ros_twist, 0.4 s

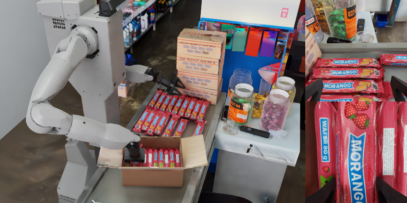R 368 -342 64, -10 33 -94, 95 30 0, 53. L 449 249 167, 93 1 -37, 1 -100 -1, 89. Camera 881 -1517 1321, -28 78 -56, 94 34 0

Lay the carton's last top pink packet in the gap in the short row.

right_twist: {linear: {x: 0.003, y: -0.001, z: 0.026}, angular: {x: -0.01, y: -0.01, z: -0.01}}
right_gripper: {position: 0.030}
left_twist: {linear: {x: 0.000, y: 0.000, z: 0.000}, angular: {x: 0.00, y: 0.00, z: 0.00}}
left_gripper: {position: 0.089}
